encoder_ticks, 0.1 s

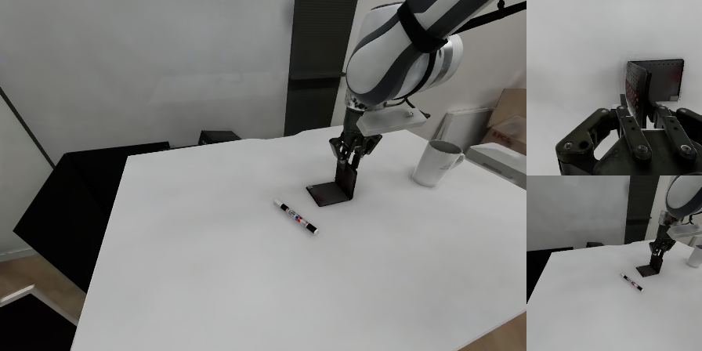R joints 3 36 -4 -105 -2 142 9, 645 -16 98, -1 -7 -100, 13 99 -7, 31. Camera 284 389 427, 73 -30 -61, -37 -93 2
2086,2461,2005,856,2026,3659,2154,31

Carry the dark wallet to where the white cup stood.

1980,2472,2072,846,2154,3683,2000,47
